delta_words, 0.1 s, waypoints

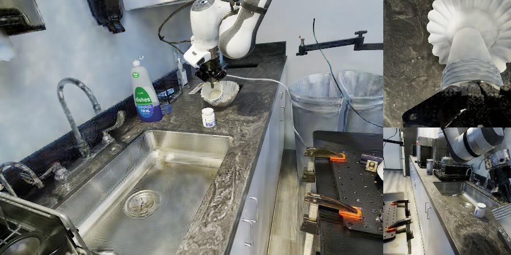R 42 285 903, 2 86 51, 97 10 -21, 0. Camera 410, -7 46 89, 99 15 0

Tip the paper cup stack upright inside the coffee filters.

R right 14 up 18 away 62 tipnear 6 ccw 1 tipleft 4
